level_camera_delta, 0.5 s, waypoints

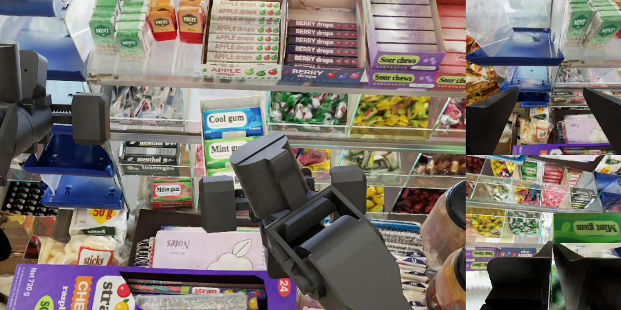R 51 624 370, -7 63 77, -100 0 -9, 1. L -242 624 482, 6 64 76, 100 -2 -7, 86. Camera 1061, 0 84 54, 100 0 0

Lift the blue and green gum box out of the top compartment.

R514439555501504500499 L500499500500500500500
